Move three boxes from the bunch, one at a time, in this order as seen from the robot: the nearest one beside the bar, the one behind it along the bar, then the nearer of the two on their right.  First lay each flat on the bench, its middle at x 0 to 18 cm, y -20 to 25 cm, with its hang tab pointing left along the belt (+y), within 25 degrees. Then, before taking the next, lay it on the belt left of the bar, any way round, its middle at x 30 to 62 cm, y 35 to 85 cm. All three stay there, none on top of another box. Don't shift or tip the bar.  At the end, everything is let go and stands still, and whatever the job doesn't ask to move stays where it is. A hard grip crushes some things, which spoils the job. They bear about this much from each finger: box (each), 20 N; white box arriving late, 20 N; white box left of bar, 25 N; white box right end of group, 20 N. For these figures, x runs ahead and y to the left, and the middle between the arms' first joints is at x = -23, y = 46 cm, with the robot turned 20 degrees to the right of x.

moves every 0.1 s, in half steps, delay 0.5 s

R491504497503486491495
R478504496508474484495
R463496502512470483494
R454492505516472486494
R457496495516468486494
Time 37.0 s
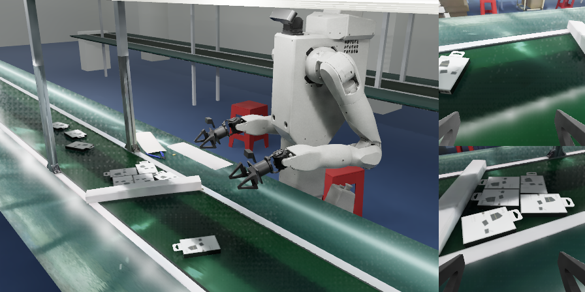C520 R473679760412535468467503594089e623670808 L514678645411534470467498594089e663670703

R459498496516468486494
R458498500517468487494
R455496501517470487494
R454498498519468488494e364464589
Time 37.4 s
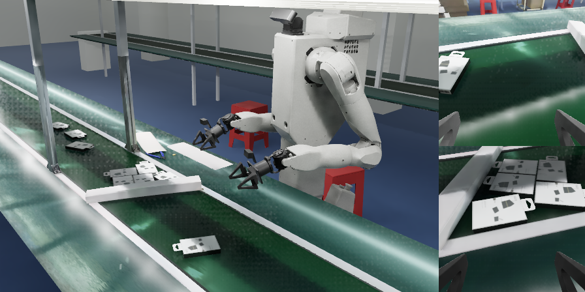C520 R470682758427550454449504586080e611671818 L514678645411534470467498594089e663670703

R453496502521468488494e359452590
R454500503524466487494e352440587
R450500503526464488494e343428582
R443496505527462489494e335418574
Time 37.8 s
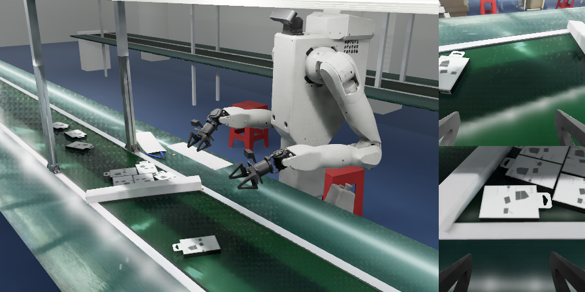C520 R466685755446563445431504572071e591670832 L514678645411534470467498594089e663670703

R438494507529460489494e330408564
R435494510533460491495e330400552
R435494510534458493500e331396537
R433496510536456494500e334392523
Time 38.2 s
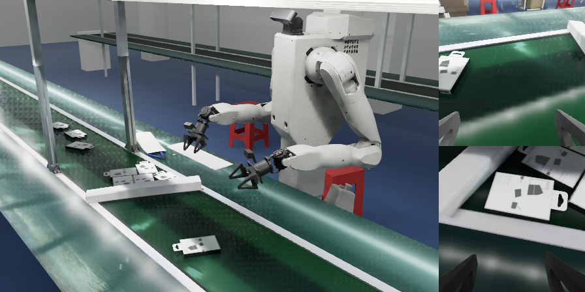C520 R463687753461572443420504560063e573665843 L514678645411534470467498594089e663670703

R428496512538452495500e333390510
R422496515542450496500e334390495
R418496515546446495500e333390480
R414496516550442497500e333390467
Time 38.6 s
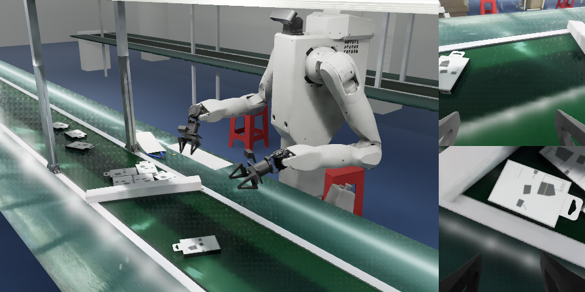C520 R458689750480582446409505541055e550654851 L514678645411534470467498594089e663670703

R411498517554438498500e336394454
R406496519557434501500e338396442
R401496520561432503500e342400430
R397496520564428506500e348404422
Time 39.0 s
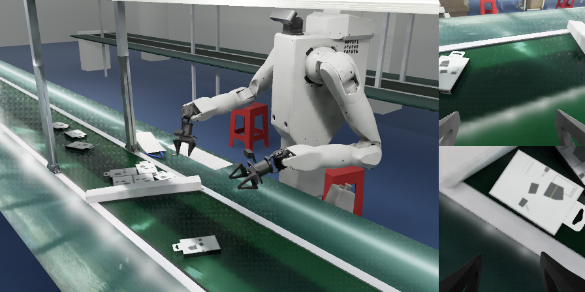C520 R455691749491588453404504526055e536646851 L514678645411534470467498594089e663670703

R394496521565426509500e355408414
R391494520566424511500e362412406
R393494514567424514500e370418400
R393492513568424518500e381422400
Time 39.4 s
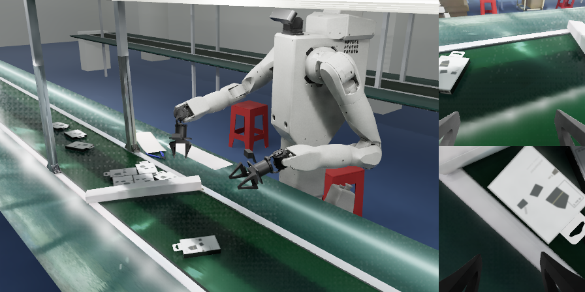C520 R451693747499593462400503509055e524640848 L514678645411534470467498594089e663670703

R393492513565424519500e391428401
R395492509562426522500e404434406
R401492505559430525500e419442413
R409492499552436527500e434452423
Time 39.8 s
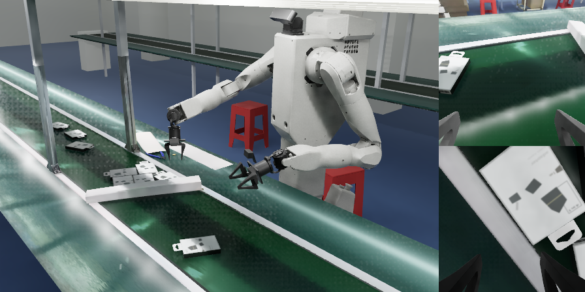C520 R445696747504597478401501488055e513634841 L514678645411534470467498594089e663670703

R420494492543442528500e450464437
R447498487523466519500e472482460
R475500487504490506500
R489510500
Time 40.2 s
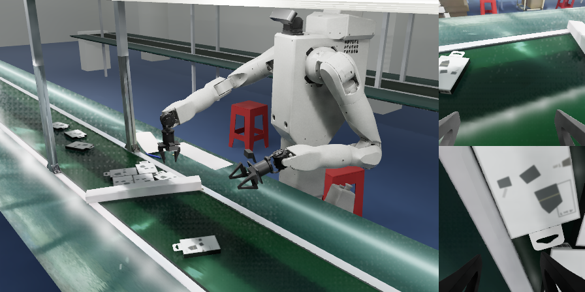C520 R437700748500600502409501459055e503628831 L514678645411534470467498594089e663670703

R491512507
R495514502
R496512499
R495512496
